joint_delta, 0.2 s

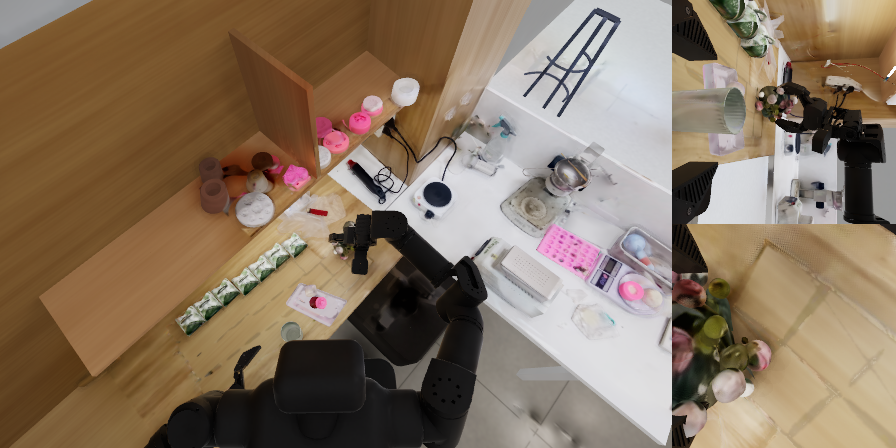R joints -59 -32 63 -77 45 -43 76, 522 -95 31, 24 8 -97, 7 99 10, 108. L joints 78 44 -3 -121 4 -45 5, 140 152 110, 81 -57 -16, -58 -82 0, 92. Camera 64 -39 1214, 41 0 -91, -2 -100 -1

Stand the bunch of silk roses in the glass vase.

R501508505515509496489500 L500500500500500500500501
